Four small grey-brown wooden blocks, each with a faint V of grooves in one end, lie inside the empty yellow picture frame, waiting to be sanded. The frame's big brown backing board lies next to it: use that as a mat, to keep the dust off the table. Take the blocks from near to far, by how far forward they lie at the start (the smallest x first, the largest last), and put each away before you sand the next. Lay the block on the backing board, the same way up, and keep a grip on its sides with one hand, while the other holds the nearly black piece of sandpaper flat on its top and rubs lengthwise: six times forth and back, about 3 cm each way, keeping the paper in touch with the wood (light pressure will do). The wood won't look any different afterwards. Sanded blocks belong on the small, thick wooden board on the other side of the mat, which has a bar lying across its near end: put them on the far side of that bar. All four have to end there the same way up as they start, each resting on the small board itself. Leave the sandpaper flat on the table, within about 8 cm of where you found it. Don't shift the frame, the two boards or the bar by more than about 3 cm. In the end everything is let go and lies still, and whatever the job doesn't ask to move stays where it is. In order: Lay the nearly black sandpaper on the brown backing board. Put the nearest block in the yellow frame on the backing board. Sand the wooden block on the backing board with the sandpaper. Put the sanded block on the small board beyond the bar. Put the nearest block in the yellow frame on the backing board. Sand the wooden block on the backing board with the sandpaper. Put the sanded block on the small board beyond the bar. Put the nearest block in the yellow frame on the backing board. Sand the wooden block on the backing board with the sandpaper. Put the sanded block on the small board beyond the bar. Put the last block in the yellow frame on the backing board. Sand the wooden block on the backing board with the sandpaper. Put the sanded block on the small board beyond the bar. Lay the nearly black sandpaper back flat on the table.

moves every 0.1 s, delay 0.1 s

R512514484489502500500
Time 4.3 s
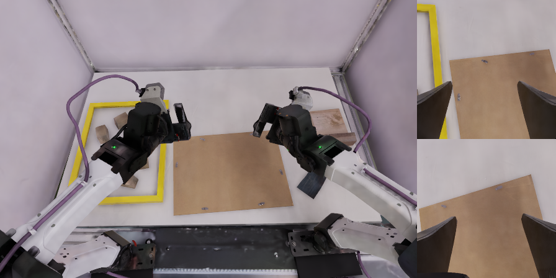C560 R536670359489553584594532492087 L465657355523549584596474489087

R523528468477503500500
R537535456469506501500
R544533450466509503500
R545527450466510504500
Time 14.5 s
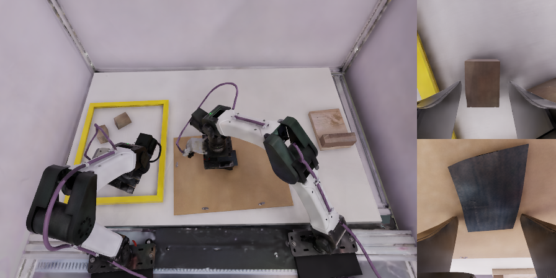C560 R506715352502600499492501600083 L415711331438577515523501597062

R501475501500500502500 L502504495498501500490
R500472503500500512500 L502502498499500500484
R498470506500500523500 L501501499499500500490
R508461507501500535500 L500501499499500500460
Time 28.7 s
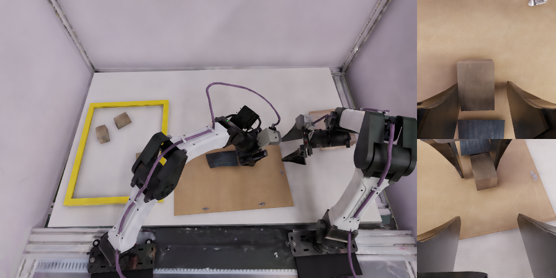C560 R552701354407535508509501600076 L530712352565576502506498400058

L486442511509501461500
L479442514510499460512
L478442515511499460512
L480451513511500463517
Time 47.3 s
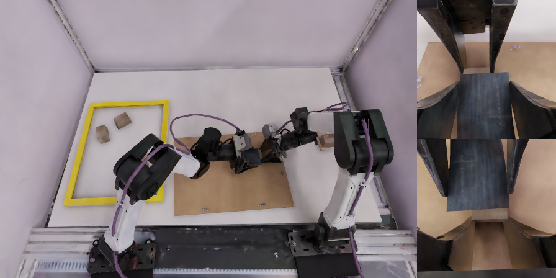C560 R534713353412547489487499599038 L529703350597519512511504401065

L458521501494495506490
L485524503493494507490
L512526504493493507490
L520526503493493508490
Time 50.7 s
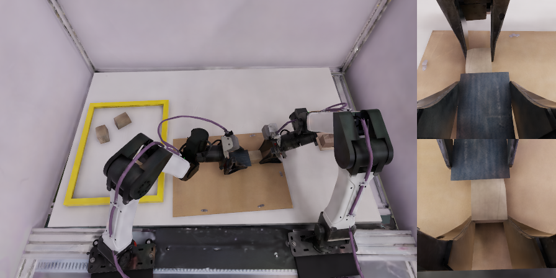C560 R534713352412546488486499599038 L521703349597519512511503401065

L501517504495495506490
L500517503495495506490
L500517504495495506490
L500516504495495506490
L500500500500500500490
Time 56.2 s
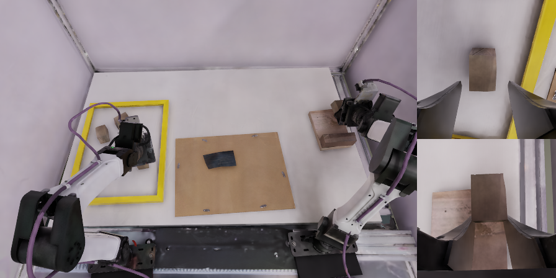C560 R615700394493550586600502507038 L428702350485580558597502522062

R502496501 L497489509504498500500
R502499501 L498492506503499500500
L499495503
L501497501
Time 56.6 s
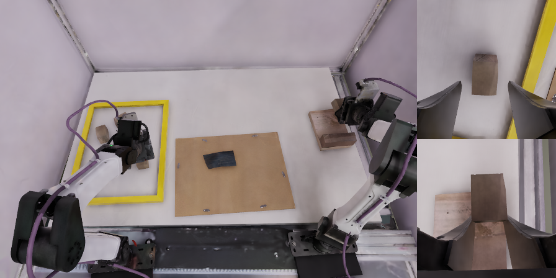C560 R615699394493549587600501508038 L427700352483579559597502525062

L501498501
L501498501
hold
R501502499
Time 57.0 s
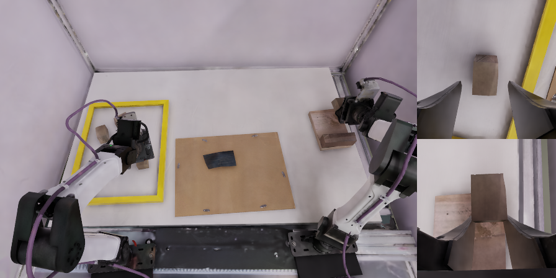C560 R615698395493549587600501508038 L427699352483578560597502525062

R501502499
R501502499
R501502499
R501502499
R500502499
R500502499
R500502499
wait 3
R495506503501499499490 L503507504502505499500
R490509506503498498490 L505512508504509498500
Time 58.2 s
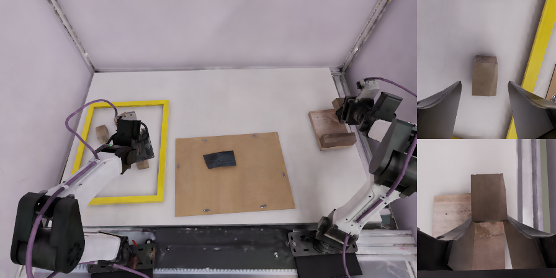C560 R615698394494549587600500507038 L427699352483578561597502525062

R490520506503498499490 L504522507503508499500
R492532503 L500532501500505500500
R489544497497498501490 L499539495496503501500
R486549493494498503490 L498543489493502501500
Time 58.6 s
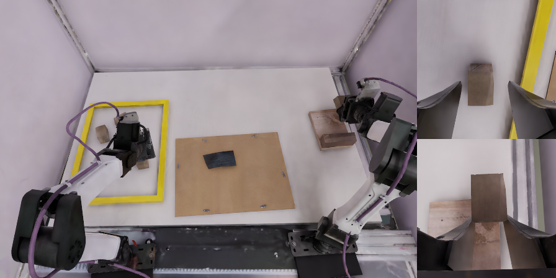C560 R617699396495545589600497507038 L428702355487575565598499521062

R487536494495498503518 L498533490494501501500
R488523496498498502518 L498523492496501501500
R489517497498498501518 L498514495497501501500
R489517496 L498512494497501501500
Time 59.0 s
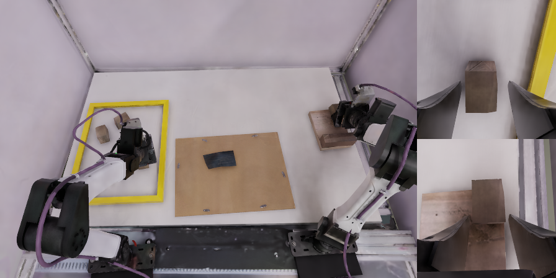C560 R616705396495548588600499507054 L428708354487576563598500520062

R488519495497498502500 L498513492496501501500
R488519495497498502500 L498513492496501501500
R489518495497498502500 L498512492496501501500
R493513496 L499509494497501501490
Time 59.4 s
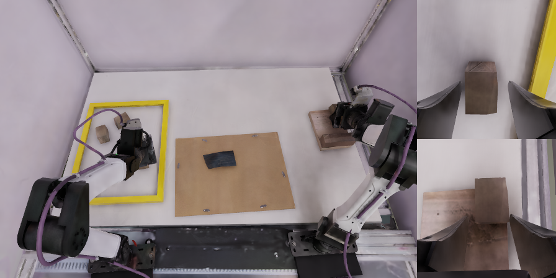C560 R615707395494548587600499508055 L427710353487577563598500520062

R497506498 L500504497498501500490
R497506497 L500501499499501500493
R497506497
R497506497
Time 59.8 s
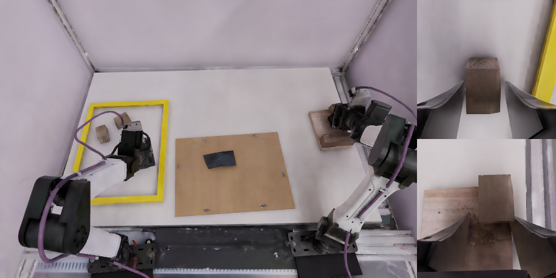C560 R614708395493548588600499508055 L427712352487578561598501519053

R497506497
R498493490497500502500 L500500500500500500491
R498481484495500503500 L500500500500500500491
R497465482496498503500 L500500500500500500460
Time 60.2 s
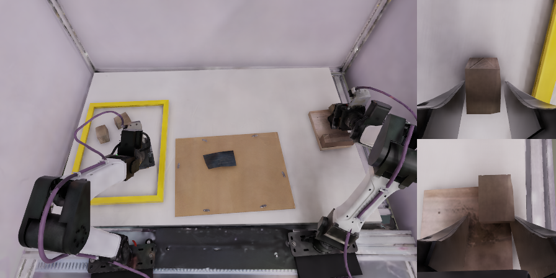C560 R614708395493549587600499508055 L427712352487578561598501519044

R497450482498497502500 L500500500500500500460
R492439490503488501500 L500500500500500500463
R488432498507479500500 L500500500500500500463
R478433497510470499500 L500485497499500500463
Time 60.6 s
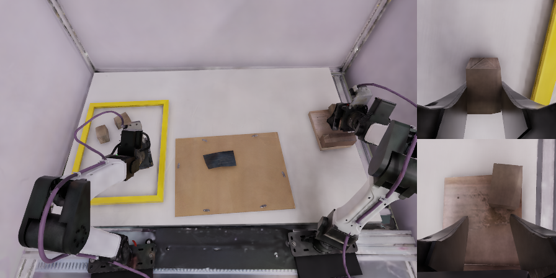C560 R609700389484554583599506516055 L427712352487578561598501519038

R467435491513463499500 L499470495498500500490
R449453474512460500500 L505458495498503500490
R437466464512458501500 L511449499500506500490
R434475458511459502500 L523449502502515500490
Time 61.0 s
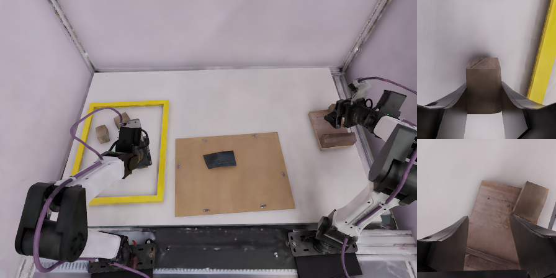C560 R600692386460549577590506543055 L427705352488579560598502518038

R432482452510459503500 L533455500502523500490
R430488452510458504500 L553469498500530500490
R432490454510458504500 L566477499500533500490
R435493456511459504507 L577484501502535499490
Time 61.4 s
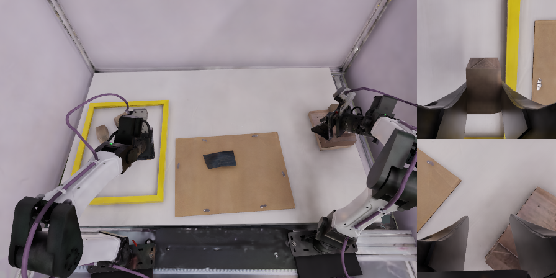C560 R580692372430545556564505576055 L439693353502577563600501495038

R438496459512460505507 L580490503503536499490
R443504463511461506512 L579495502502536499490
R448509467510463506508 L580494503503536499490
R457508475508471507511 L582490504504537497490
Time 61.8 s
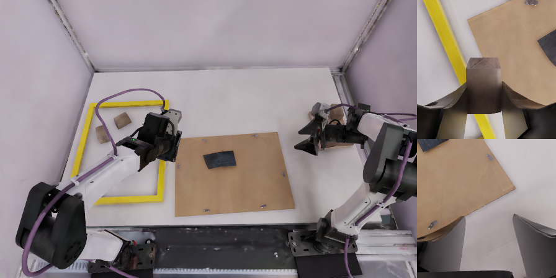C560 R564698361414542530534503594066 L459695352521579557593501464038

R463506480505478507506 L583489504505537497490
R477495491505487506500 L581491501503538497490
R488487500505494505500 L580493497502538498490
R496482505505499505500 L580494495501537497490
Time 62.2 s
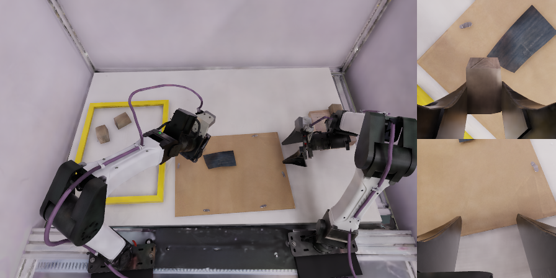C560 R554705353408539508510503599073 L482695353540579547575501434038

R499481507504501505500 L578495492500537498490
R499481507503501505500 L577498490500537498490
R499482507502501505500 L576501489500538499490
R499484507502502504500 L572508488499539498490
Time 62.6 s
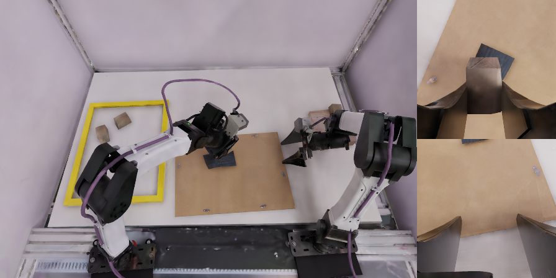C560 R553704354408538508509501600073 L505696354554578531548501412038

R499489503501502503500 L569513487499540498490
R500494500 L558516490499533498490
R500496500 L549517493499526499490
R501497500 L533515492499516498490
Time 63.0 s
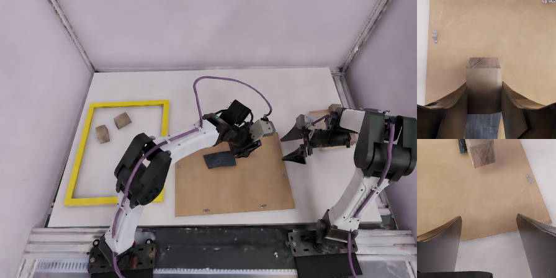C560 R553701355407535509509501600073 L527704355562578511515502401038

R500498500 L523512492500510497490
R501498500 L510513488498506498490
L506514488498505499490
L505514487497504499521
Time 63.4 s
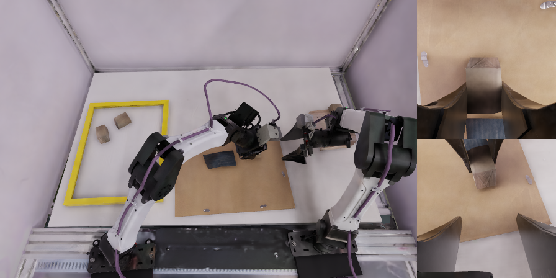C560 R553700355407535509509500600073 L530708356562578507509502400038

L505511488497504499521
R500502499 L506505489498503499520
R500502499 L508501490498503498500
R500502499 L507500490498503498500
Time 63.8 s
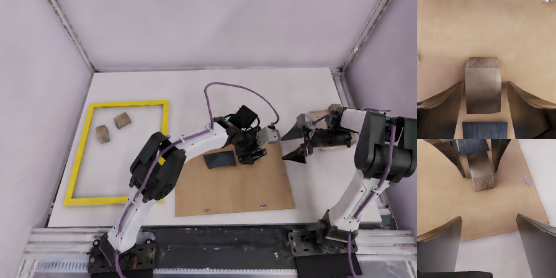C560 R553700355407535509510499600073 L529711355562579506509501400058

R501502499 L507500490498503498500
R501502499 L506500491498503498500
R500502499 L504500493
R500502499 L502500496
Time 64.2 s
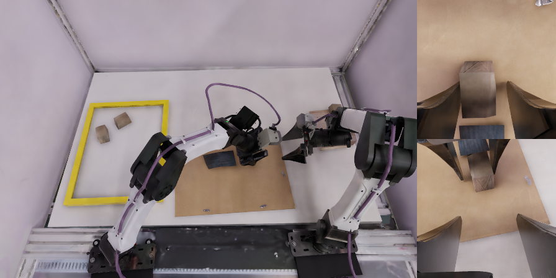C560 R553700355407535509510500600073 L531711353563578504506500400058

R500502499 L502477505503501485500
R500502499 L503453512507502470500
L489442512509503460507
L478430514511502454507
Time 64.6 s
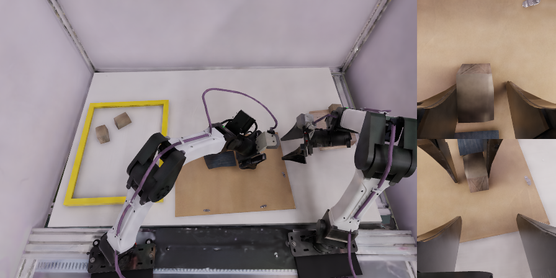C560 R553700355407535509510500600073 L530712350571571501503499400059

L470437517511500454517
L469447515511500457512
L468471511507498467517
L466492506502497477509
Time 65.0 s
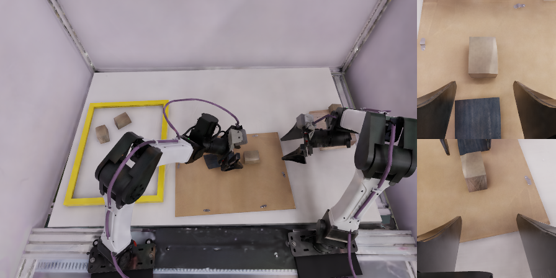C560 R553700355407535509510500600073 L517706351591542505506499400077

L478490506502497485507
L491485508503498489500
L501483509503499493500
L502488507502499496500
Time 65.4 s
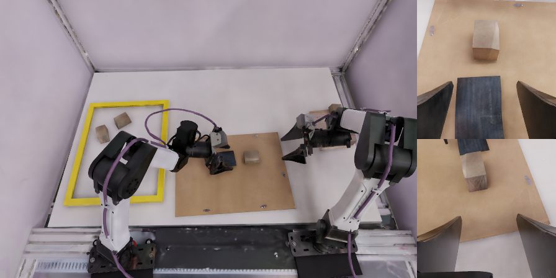C560 R553700355407535509510500600073 L510705351596528508508499400085

L500493506
L499495506
L499496505
L500496504
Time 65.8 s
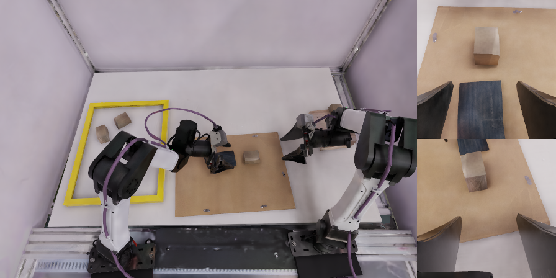C560 R553700355407535509510500600073 L510704351596527508508499400085

L500496504
L500497503
L500497504
L500497504
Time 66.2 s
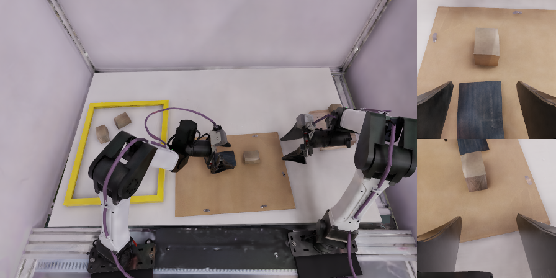C560 R553700355407535509510500600073 L510704351596527508508499400085

L500497504
L500497503
L500498503
L499499502
hold
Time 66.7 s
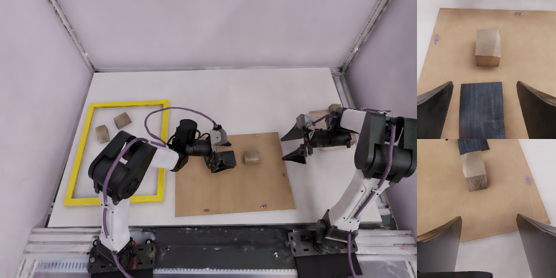C560 R553700355407535509510500600073 L510704352596526508509499400085

hold
hold
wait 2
R491508502500497496500 L499504502502498499500
R482516504501495492500 L497508504503495498500
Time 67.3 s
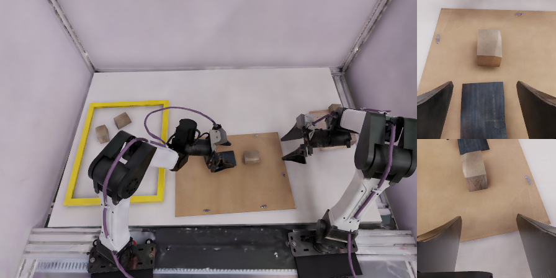C560 R553701355407535509510500600073 L510703352596526508509499400085

R470521503501492490500 L496514504503495498500
R461521501502490490500 L495521501501496499500
R463518502502491491500 L495527498498497501500
R475512504503494493500 L495524497497498502500
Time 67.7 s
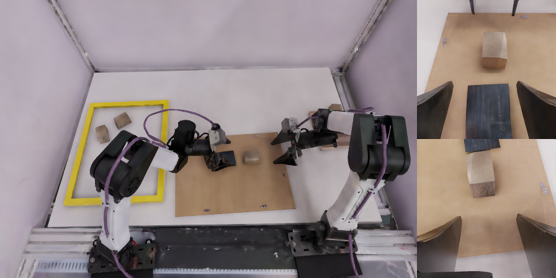C560 R544706353409543500500501600073 L510704354597523512511503401085

R480509505503496495500 L495524496497498502500
R483507504502497497500 L495524495497498502500
R481507501502497498500 L495527495497498502500
R482506500501497499500 L495527494496499502500
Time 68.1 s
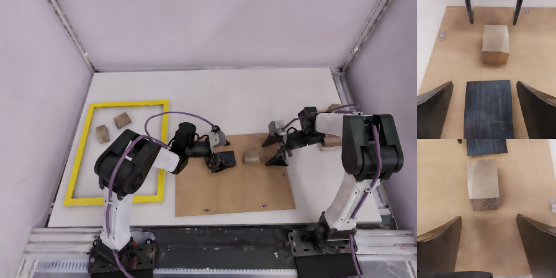C560 R537709353412547496495500600073 L510707354596524512512502401085

R486506499501498499494 L495521495497499502500
R489504500501498500494 L495516495497499502500
R490505499501499500495 L496513495
R490504497501498500500 L496512495
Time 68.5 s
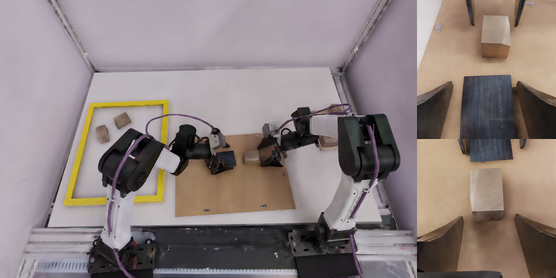C560 R534711352412548494493501600068 L509710354596525512512501401085

R489505496 L496512495
R490503498501498500500 L496512495
R492502500 L496512496
R494500502 L497510497
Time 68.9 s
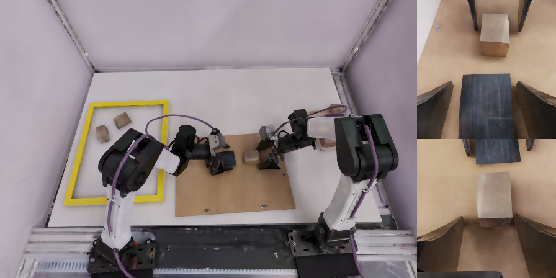C560 R532712350413548492492502600068 L509711353596525512512501401085

R496500501 L498508497
R496500501 L498508497
R496500501 L498508497
R496500501 L498508498
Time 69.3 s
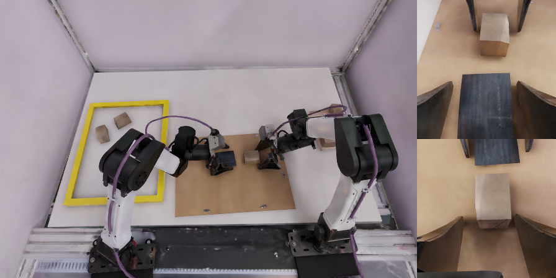C560 R531712350413548492492502600068 L509711353596524512512501401085

R497500500 L498508497498499502500
R498500501 L498508498
L498508498
L498508498
